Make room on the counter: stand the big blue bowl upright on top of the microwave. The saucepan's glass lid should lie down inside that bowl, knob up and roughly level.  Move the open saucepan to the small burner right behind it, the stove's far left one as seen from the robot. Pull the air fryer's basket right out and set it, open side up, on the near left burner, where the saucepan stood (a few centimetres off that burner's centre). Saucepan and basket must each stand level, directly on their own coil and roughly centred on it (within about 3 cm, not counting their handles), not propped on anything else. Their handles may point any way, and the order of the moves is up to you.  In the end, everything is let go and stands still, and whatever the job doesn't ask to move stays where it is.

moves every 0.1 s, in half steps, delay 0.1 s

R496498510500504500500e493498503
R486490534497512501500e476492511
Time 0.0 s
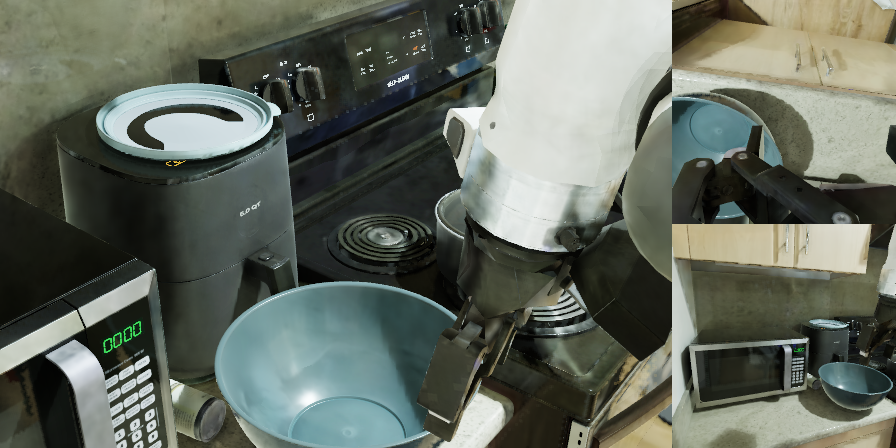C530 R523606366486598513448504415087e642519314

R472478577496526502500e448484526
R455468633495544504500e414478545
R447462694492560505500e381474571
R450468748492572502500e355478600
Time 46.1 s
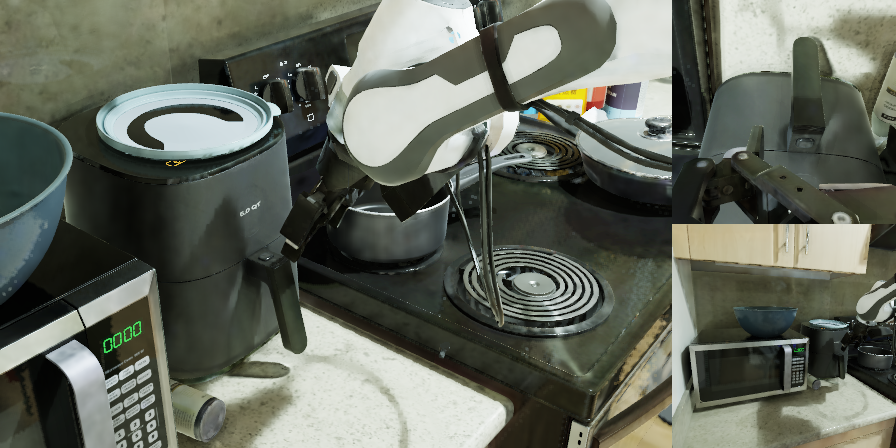C530 R490629461464591521449500414087e593533370

R512494500503514495500
R510494504503510495500
R506496506505510496500
R502496508505508496500
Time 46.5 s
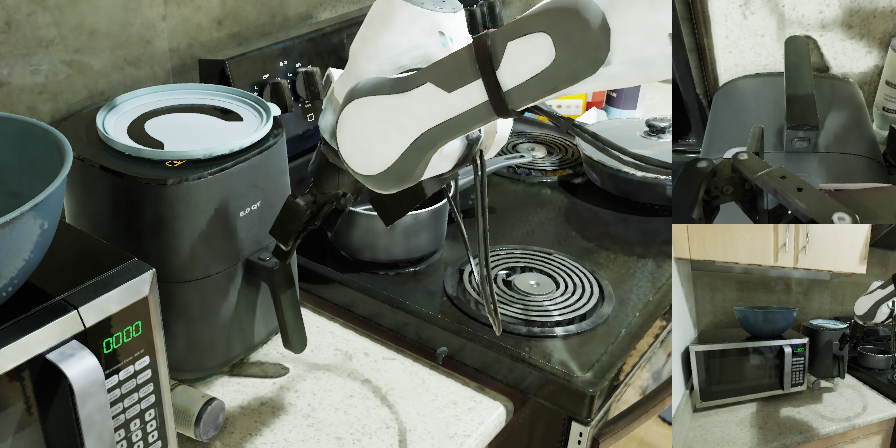C530 R488629460464591522443498418087e592533370

R498496511505508496500
R502496511505506496500
R507492512505504496500
R513492513506504494500
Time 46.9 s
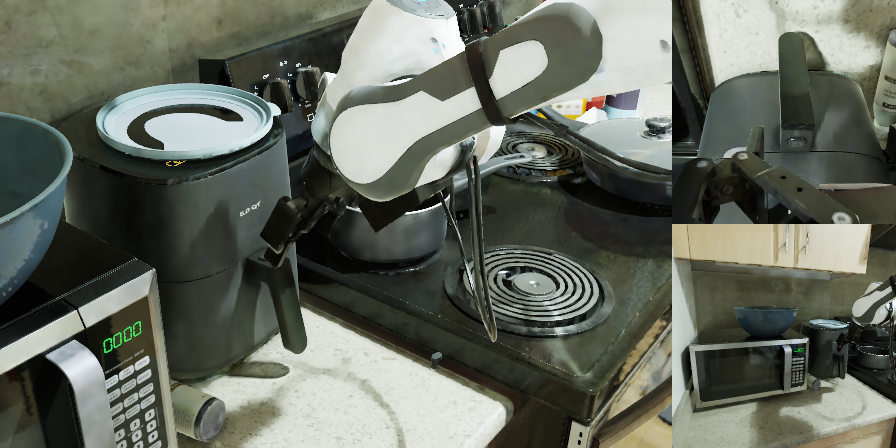C530 R486630460464590523441497419087e591534370

R516490512506502494500
R514488511506502494500
R515488510506502494500
R512490508503502495500
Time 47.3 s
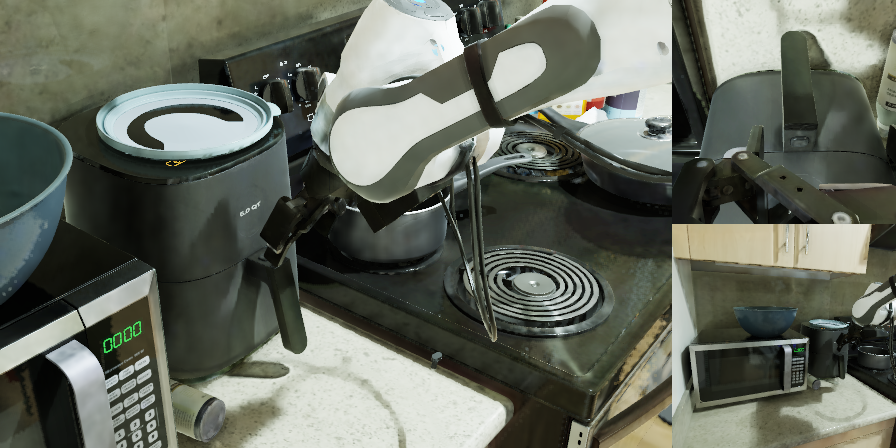C530 R486630461464590523441497419087e591534370

R511492502
R508492498
R508494495
R509496494
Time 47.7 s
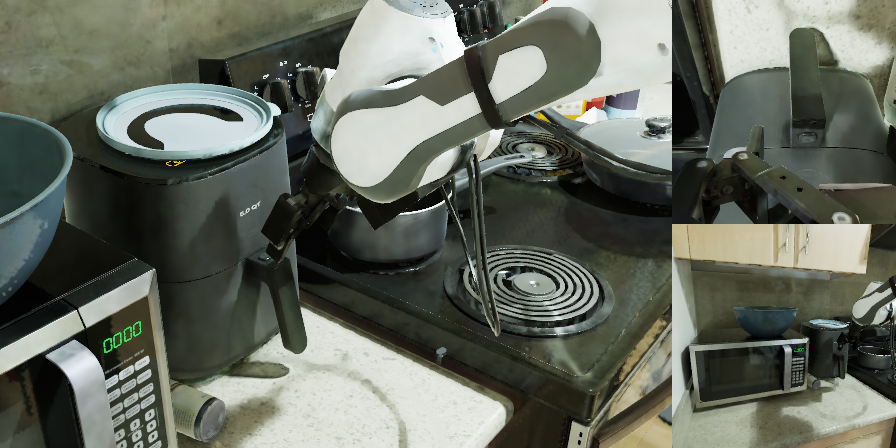C530 R487629462465590526440500420087e590534370

R507498493
R507500493
R506502494
R503502495
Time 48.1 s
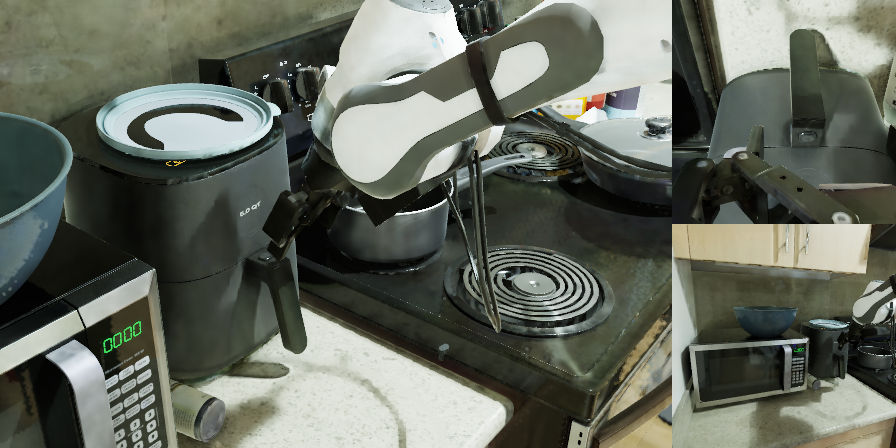C530 R487628462466591525440500420087e591534369

R502502497
R502502497
hold
hold
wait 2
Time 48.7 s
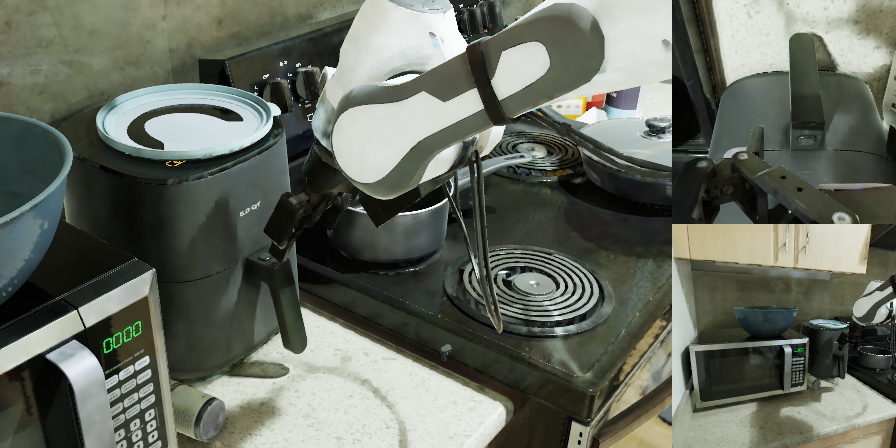C530 R488629461467591525440500420087e591534369

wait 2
R484520514
R471542527
R456562539
R443576552
R432582561503500502483
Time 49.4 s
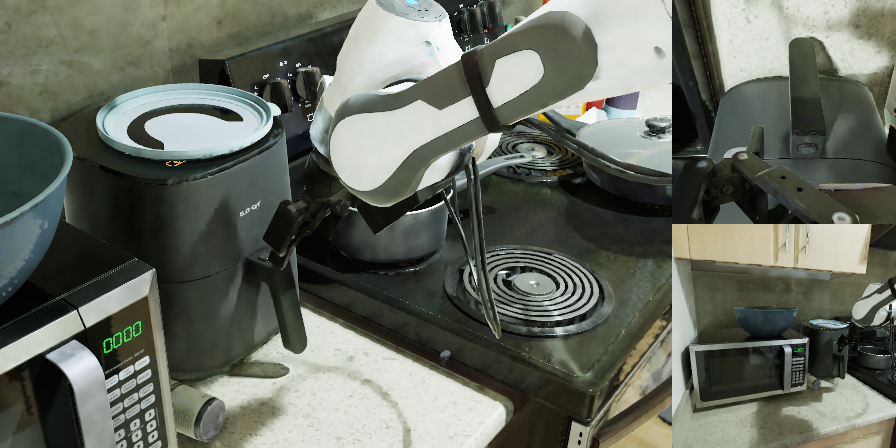C530 R487633462468591524440500420087e589536371

R427584565503500502483
R437564557505500503486
R448544548504500505500
R461524539504500505500
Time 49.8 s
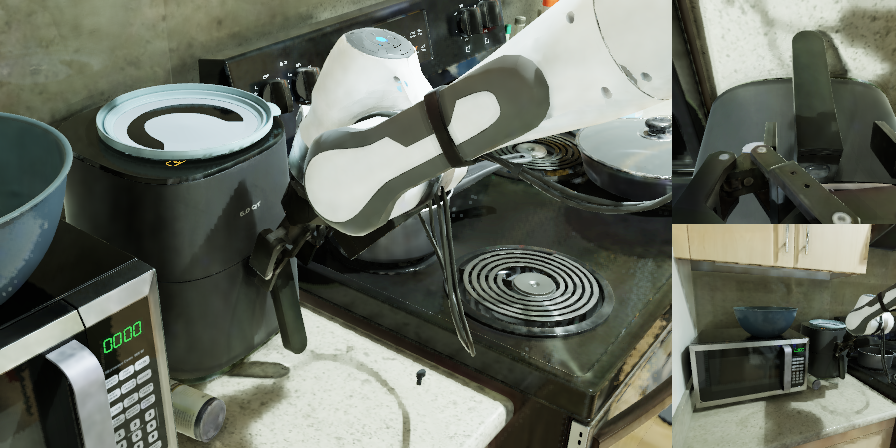C530 R481643467468592523440500420069e584544377

R471512531505500503500
R476506527505500503460
R479506522503500502460
R480510520503500502460
